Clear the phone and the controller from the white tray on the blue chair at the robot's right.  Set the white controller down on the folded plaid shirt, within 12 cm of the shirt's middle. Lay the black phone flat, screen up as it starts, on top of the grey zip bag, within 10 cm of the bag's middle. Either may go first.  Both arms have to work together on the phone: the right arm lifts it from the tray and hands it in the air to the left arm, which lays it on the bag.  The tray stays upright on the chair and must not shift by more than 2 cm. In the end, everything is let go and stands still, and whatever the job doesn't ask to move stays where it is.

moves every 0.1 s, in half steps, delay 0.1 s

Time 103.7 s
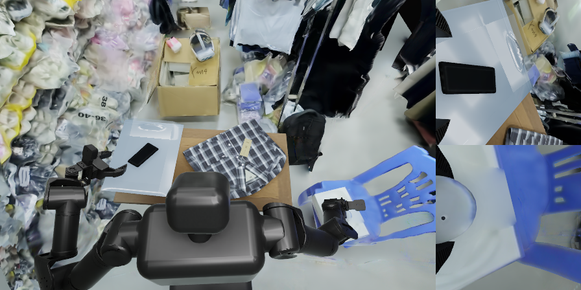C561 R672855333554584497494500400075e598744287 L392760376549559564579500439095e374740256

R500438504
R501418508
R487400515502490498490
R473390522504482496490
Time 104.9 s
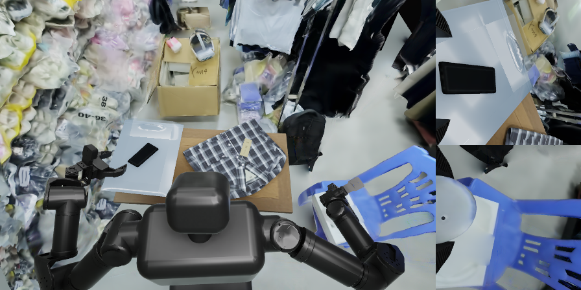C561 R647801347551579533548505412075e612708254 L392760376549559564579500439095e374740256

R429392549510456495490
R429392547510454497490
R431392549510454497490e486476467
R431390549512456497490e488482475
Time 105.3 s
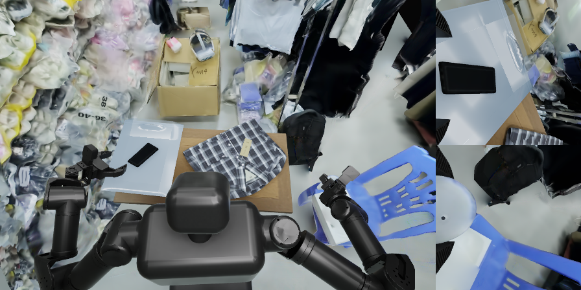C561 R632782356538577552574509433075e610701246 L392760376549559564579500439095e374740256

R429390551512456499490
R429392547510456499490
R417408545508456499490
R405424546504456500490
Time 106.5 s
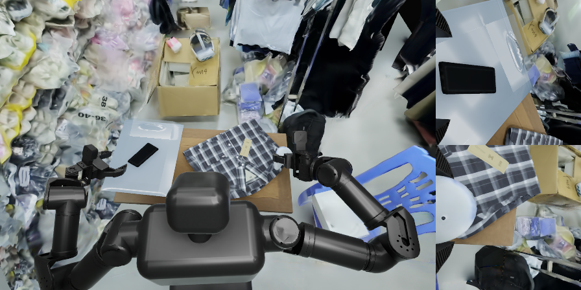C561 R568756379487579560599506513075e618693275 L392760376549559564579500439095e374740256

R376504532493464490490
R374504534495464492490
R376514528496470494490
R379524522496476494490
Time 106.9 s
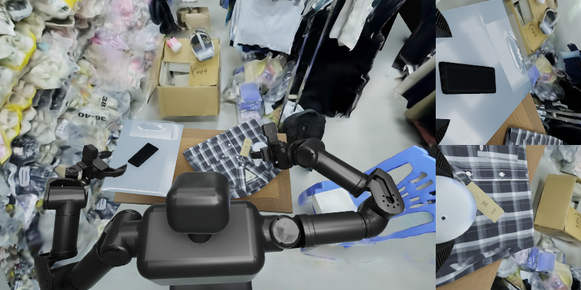C561 R543758385478583552593502537075e616691301 L392760376549559564579500439095e374740256

R396540511498484496490
R416550503500492498490
R446556497
R462554494
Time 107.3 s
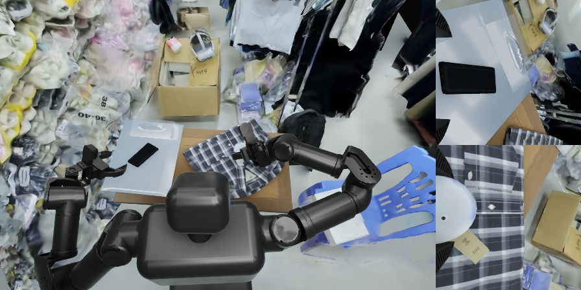C561 R524766388475584549589500546075e609692320 L392760376549559564579500439095e374740256

R482544497
R486534497e489504515
R492526501e493500512
R492522501
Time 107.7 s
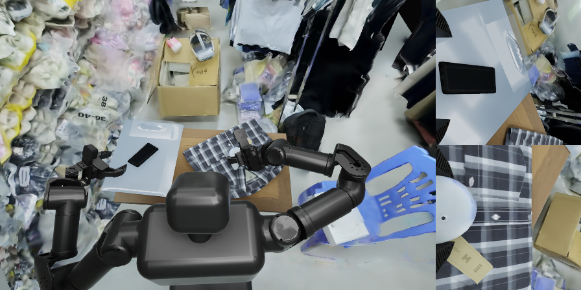C561 R520774387476584548589500546075e606695324 L392760376549559564579500439095e374740256

R496510502
R496504500
R498504498
hold
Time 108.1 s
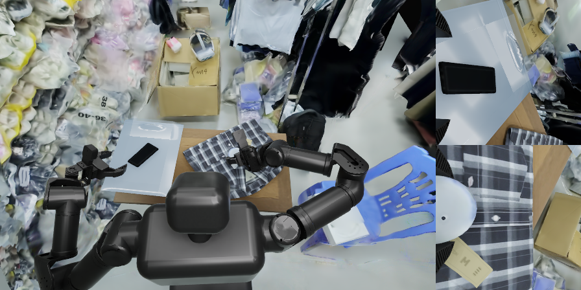C561 R519776387475584549589499546075e606695325 L392760376549559564579500439095e374740256

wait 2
R498502498498500500520
R498500498498500500520
R500500498500500500518
R500498500500500500509
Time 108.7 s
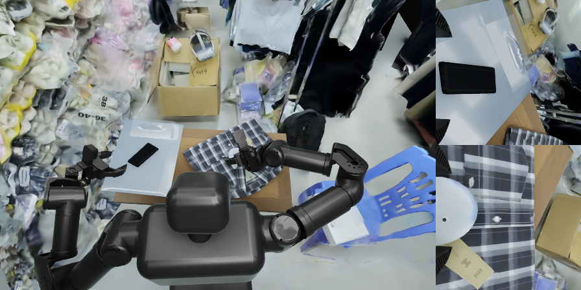C561 R519776387475584548589500546089e606695325 L392760376549559564579500439095e374740256

R503480492
R509462483
R515434479504500502500
R518418473
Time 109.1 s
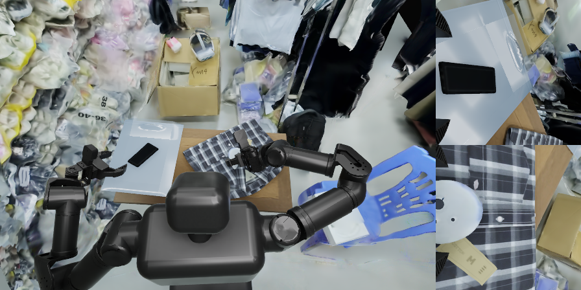C561 R521772384475585547589500545095e608694322 L392760376549559564579500439095e374740256

R524412474510500505500
R529412480516500507500
R527428482514500505500
R519440487512500505500
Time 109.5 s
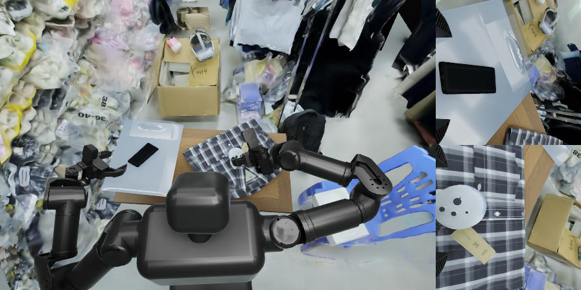C561 R526756379473580553589500545095e614690310 L392760376549559564579500439095e374740256

R510466493506500504500
R502486498
R498496500
hold
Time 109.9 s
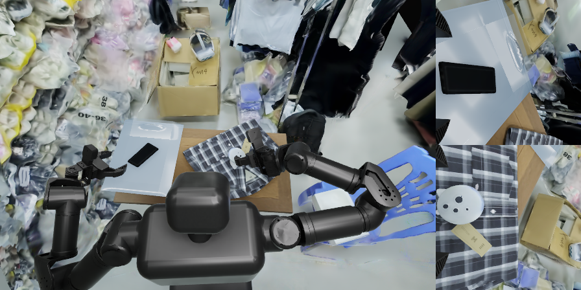C561 R528751378472578556589501545095e616690304 L392760376549559564579500439095e374740256

hold
hold
hold
hold
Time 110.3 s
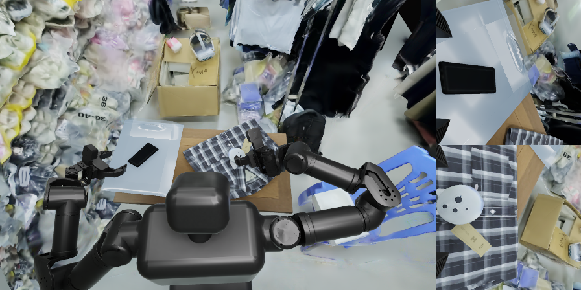C561 R528751378471578556589500545095e616690304 L392760376549559564579500439095e374740256

hold
hold
hold
hold
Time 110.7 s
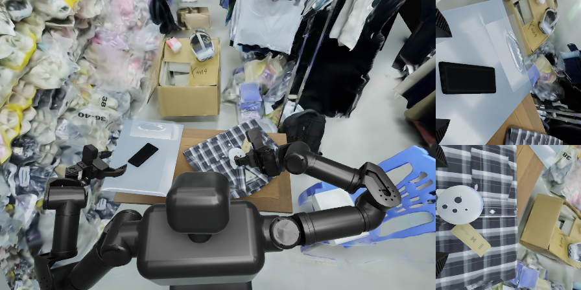C561 R528750378471578556589500545095e616690304 L392760376549559564579500439095e374740256

hold
hold
hold
hold
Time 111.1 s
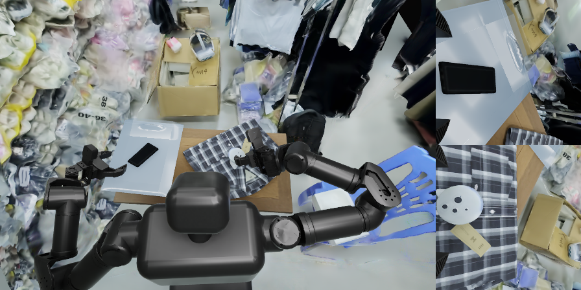C561 R528750378471578556589500545095e616690304 L392760376549559564579500439095e374740256

done
